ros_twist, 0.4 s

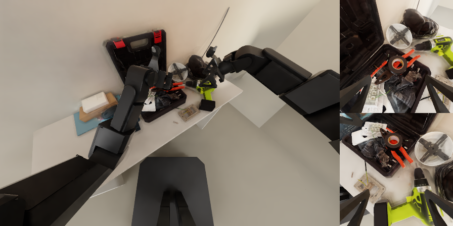R 607 -143 172, 22 63 -75, 94 -33 0, 98. L 594 70 187, 73 -30 -62, -38 -93 0, 99. Base. Camera 216 25 502, 50 0 -87, 0 -100 0

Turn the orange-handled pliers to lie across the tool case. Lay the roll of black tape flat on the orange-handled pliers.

finished: true
